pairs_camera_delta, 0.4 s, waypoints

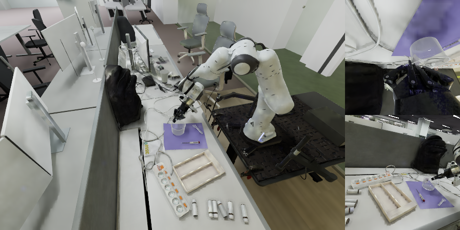R 14 47 1196, -57 80 19, 49 51 -71, 6. Camera 931, -1 -73 -68

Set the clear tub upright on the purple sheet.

position x=+2 y=+0 z=-1 rotation rx=+0.4 ry=+0.3 rz=-0.1 grip=-6
